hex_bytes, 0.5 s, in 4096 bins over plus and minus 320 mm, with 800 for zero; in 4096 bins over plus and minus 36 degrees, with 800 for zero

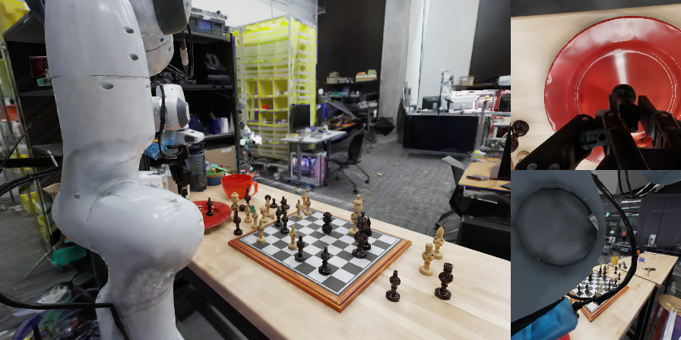R -253 305 886, 2 100 1, -59 0 81, 21. Camera 431, -1 26 97, 100 3 0

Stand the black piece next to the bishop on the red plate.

7FE8038B57F580A803FFD
